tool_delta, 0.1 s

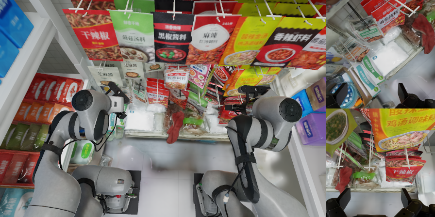R 373 729 372, 2 88 47, 100 1 -6, 90. L -229 780 400, 7 91 40, 70 24 -67, 90. Camera 1277, 1 89 45, 100 -1 0

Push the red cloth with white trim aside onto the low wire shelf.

L520537528493501546500
